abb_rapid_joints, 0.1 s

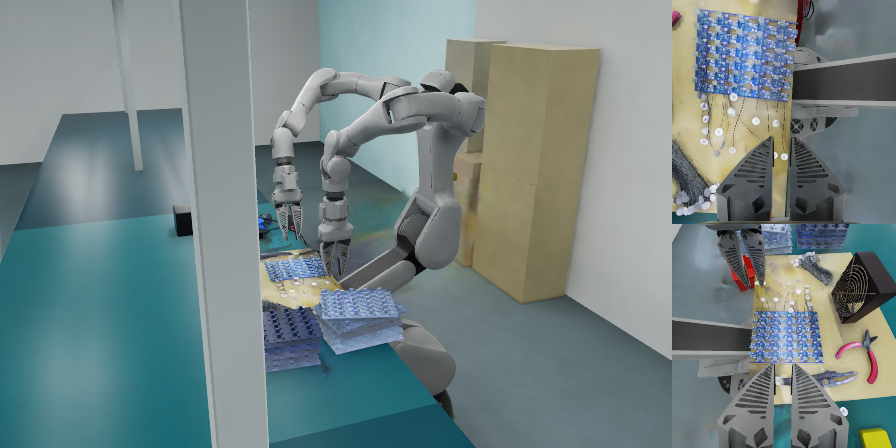R joints 23 -61 -128 -114 52 -31 37, 460 -123 82, 4 42 -91, 100 -9 0, 29. L joints -24 36 125 -120 -71 60 -18, 395 128 46, 0 0 -100, -100 -3 0, 30. Camera 961 1687 809, -32 -88 -34, -94 34 0
T_ROB_R: MoveAbsJ [23.4,-60.5,-127.8,-113.5,52.1,-30.6,37.2], vmax, fine, tool0;
T_ROB_R: g_MoveTo 28.8;
T_ROB_L: MoveAbsJ [-24.1,36.2,125.4,-119.7,-70.9,60.3,-18.3], vmax, fine, tool0;
T_ROB_L: g_MoveTo 29.9;

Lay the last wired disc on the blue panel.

T_ROB_R: g_MoveTo 30.0;
T_ROB_L: MoveAbsJ [-27.4,36.5,126.0,-120.7,-72.3,60.3,-19.6], vmax, fine, tool0;
T_ROB_L: g_MoveTo 59.8;
